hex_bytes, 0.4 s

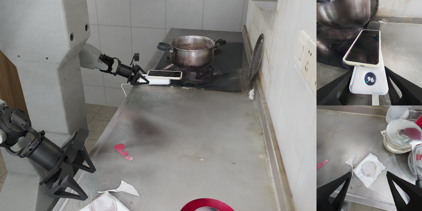R -169 494 508, 70 71 -1, -2 0 -100, 89. L -56 591 1309, 92 39 2, 2 0 -100, 69. Camera 619, 0 49 87, 100 0 0

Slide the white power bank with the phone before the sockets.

80080080080080080000086CAA381170A7DB874B01
